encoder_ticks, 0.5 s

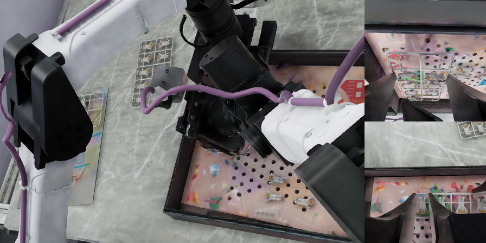R joints 48 112 64 9 -33 -24, 267 105 67, 4 85 -52, 100 -4 0, 19. L joints -31 137 121 -75 1 -28, 359 72 51, -3 0 -100, -5 -100 0, 77. Camera 2 -200 718, 36 44 -82, 21 -90 -39
2589,3320,2781,2150,1668,1776,19,1698,3604,3421,1190,2054,1730,77

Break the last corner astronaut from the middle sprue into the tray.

2588,3330,2767,2166,1667,1775,18,1698,3604,3421,1190,2054,1730,36
